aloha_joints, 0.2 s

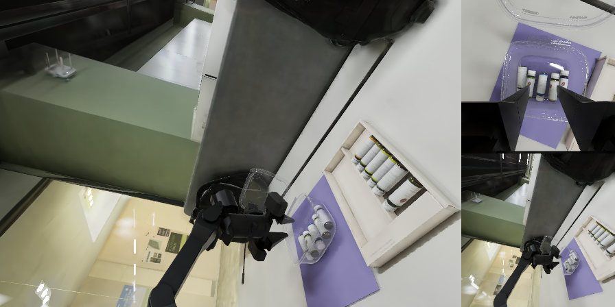R joints 9 146 128 -55 -5 -13, 548 102 101, 26 13 -96, 38 -92 -2, 45. Camera 195 -382 390, 78 61 -13, 5 -28 -96
[0.158, 2.555, 2.226, -0.956, -0.087, -0.220, 0.53]

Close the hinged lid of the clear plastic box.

[0.170, 2.470, 2.155, -0.804, -0.055, -0.528, 0.68]
